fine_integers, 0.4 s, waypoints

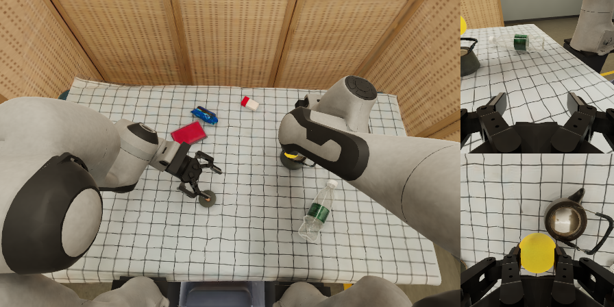R 458 -211 149, 1 17 -99, 2 -99 -17, 37. L 349 36 102, -34 -84 -43, -93 37 2, 78. Camera 140 -12 874, 38 0 -93, 3 -100 1
45796,-21121,14887,-29717,-220,-148,3747,34907,3647,10220,11881,-17276,7264,7761

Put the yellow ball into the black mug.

48695,-24857,12271,-31367,-88,82,45,34144,6502,6414,9838,-18047,6341,7756
